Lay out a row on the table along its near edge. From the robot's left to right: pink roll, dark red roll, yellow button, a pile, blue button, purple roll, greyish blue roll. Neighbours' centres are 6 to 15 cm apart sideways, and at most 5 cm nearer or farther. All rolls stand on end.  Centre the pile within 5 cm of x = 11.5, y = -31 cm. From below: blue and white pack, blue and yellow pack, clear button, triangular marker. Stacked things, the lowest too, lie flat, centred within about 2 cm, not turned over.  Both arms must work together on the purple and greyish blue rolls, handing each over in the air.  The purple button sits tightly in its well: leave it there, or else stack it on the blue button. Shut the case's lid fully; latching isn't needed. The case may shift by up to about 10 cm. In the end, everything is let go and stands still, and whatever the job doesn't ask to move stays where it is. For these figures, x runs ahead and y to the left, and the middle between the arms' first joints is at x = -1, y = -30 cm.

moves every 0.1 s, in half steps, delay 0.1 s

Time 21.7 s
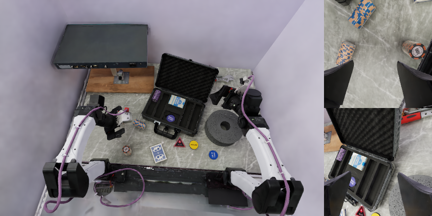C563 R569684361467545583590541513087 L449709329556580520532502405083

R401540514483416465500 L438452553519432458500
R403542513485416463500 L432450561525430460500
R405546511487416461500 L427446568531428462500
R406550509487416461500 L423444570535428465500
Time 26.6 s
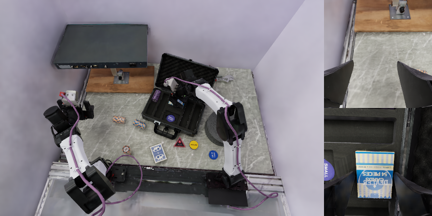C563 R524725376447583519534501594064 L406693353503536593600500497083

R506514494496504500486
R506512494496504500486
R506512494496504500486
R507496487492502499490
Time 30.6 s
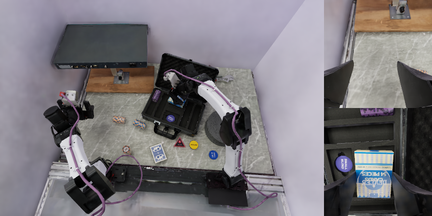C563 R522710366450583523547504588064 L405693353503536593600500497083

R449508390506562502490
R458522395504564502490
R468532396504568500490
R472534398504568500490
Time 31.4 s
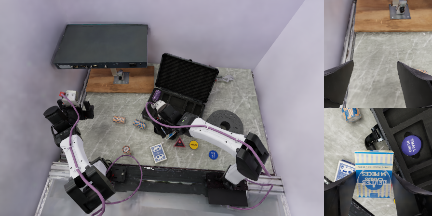C563 R505714323464585539578505562064 L405693353503536593600500497083

R475542404510564501490
R482550419510554499490
R487564431510544495490
R504578468507530491490
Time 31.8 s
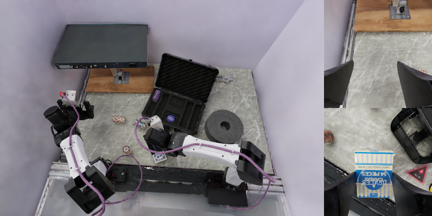C563 R495715305466583545587510549064 L405693353503536593600500497083

R516590495509522487490
R525584514509516487490
R524574520513514489490
R522560522513512491490
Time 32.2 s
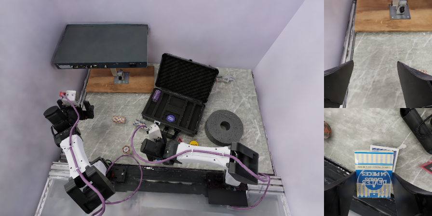C563 R495724301470585544589508546064 L405693353503536593600500497083

R524556520513512491490
R526546522511512489490
R526542520511512489490
R526538520511512489490
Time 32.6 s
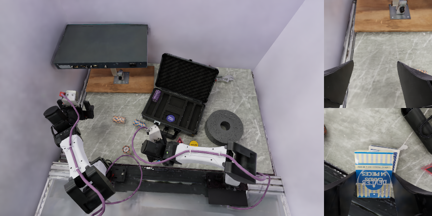C563 R495726301470585544589508545064 L405693353503536593600500497083

R525536518511512489490
R526536520511512489490
R528536520511512487490
R525532518511510489518
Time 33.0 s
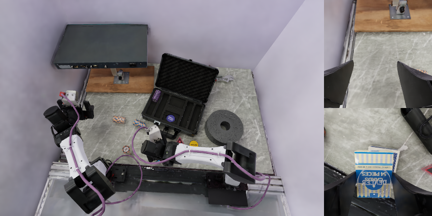C563 R496728302472584545590506544064 L405693353503536593600500497083

R519518515509508491518
R509502513508506497517
R505498508504504498500
R506502502
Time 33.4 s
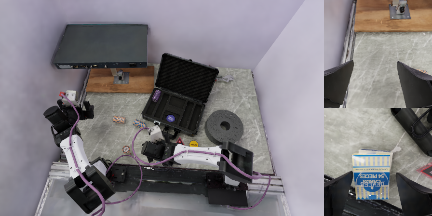C563 R498730304476583550591502541082 L405693353503536593600500497083

R504502498
R504504496
R523476486489492489500
R542448477482486479500
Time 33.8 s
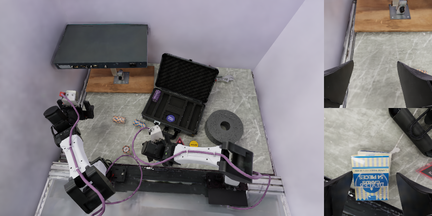C563 R500731304478584550591500541082 L405693353503536593600500497083

R580432492462478475500
R605416512446474478500
R626438547442480482500
R627468559445484486500
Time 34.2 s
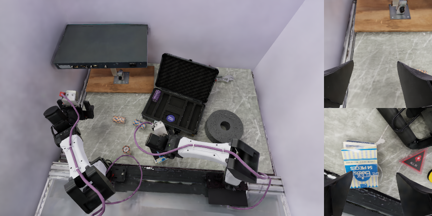C563 R512722310486592535591498542082 L405693353503536593600500497083

R591512533457486489500
R553536512469490494500
R515532493482488499500
R501524482486488501500
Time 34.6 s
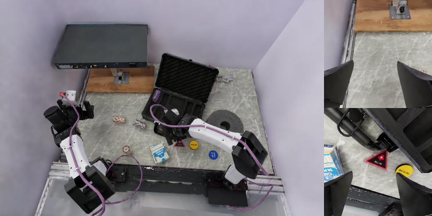C563 R525726317492597521591498541082 L405693353503536593600500497083

R495510484490490505500
R491504489492492507500
R493504488492492505500
R493502488492492505500
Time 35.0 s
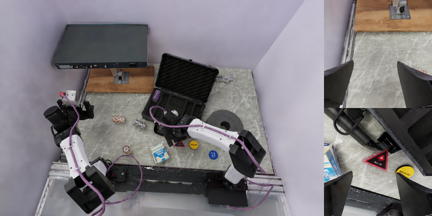C563 R525726316491598520590499543082 L405693353503536593600500497083

R495502488492494503500
R497502492494496502500
R500502494
R502502498
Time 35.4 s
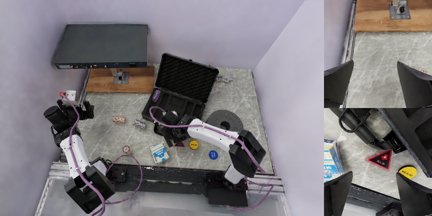C563 R524726315489598517589502546082 L405693353503536593600500497083

R504502500
R504502500
R504502500
hold
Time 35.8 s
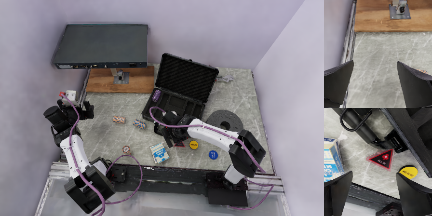C563 R524726315489598517589502546082 L405693353503536593600500497083

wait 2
R508474495498506496500
R511448489496510494500
R471442468500516496500
R422438454504520502500
R389452442508516505505
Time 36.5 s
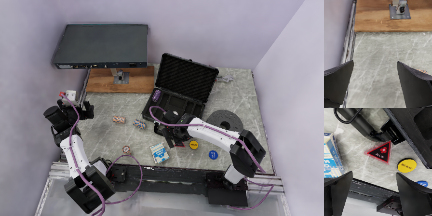C563 R523722312492599515591501541082 L405693353503536593600500497083

R378472431506512506505
R410496447504510502500
R439508465504508500500
R467500486506506500500
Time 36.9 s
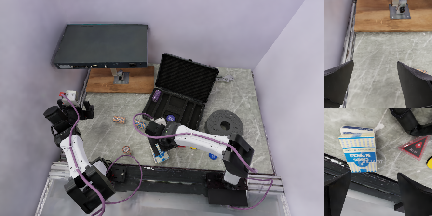C563 R507722302491598515591502541086 L405693353503536593600500497083

R478490500506506502500
R480480504508504503500
R480478506508502505500
R482480505508502505500
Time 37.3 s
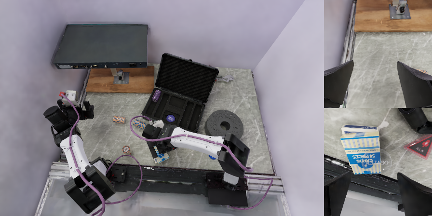C563 R507723301492599515592501540086 L405693353503536593600500497083

R482480503506500506500
R484482503506500504500
R488486501
R496492500
